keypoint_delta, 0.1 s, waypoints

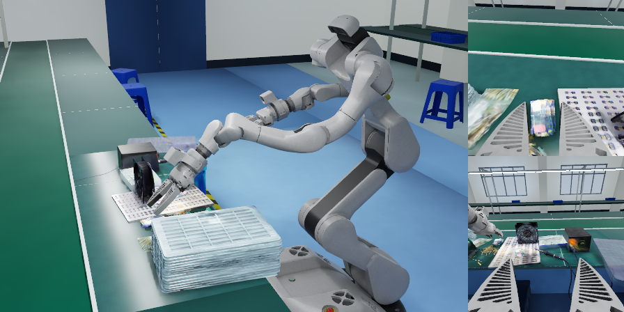R 10 638 2067, -88 32 -34, -35 3 94, 119. L -272 770 1599, -65 68 -33, -44 1 90, 62. Camera 833, 0 34 94, 100 0 0

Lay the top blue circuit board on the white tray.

L495508499496497492509498489
